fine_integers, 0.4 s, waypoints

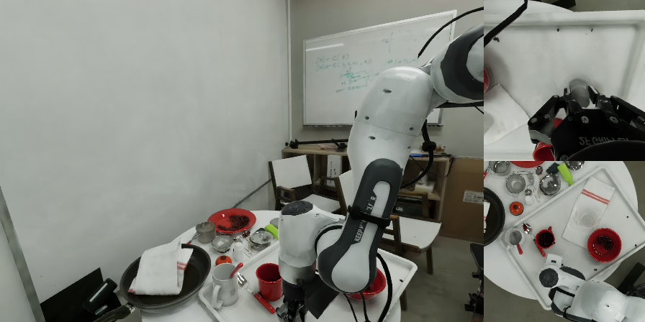R 579 100 49, 1 -1 -100, 31 95 -1, 38. Camera 404 571 627, 54 -80 -25, -84 -54 -6
57873,9959,4873,4870,30960,-133,3843

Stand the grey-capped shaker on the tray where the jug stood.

57537,6143,7405,4879,31051,-68,44
